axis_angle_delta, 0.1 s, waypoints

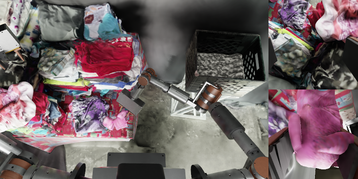R 343 78 142, -35 37 -86, -58 -81 -11, 40. L 451 533 551, -22 -13 -97, -50 87 0, 71. Camera 54 13 1268, 36 1 -93, 1 -100 0

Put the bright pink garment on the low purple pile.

right position: 0.0 0.6 4.2; rotation: -0.01 -0.03 -1.00 7.9; gripper: 0.0
left position: -0.1 -0.1 0.1; rotation: -0.23 -0.11 -0.97 0.2; gripper: 7.2
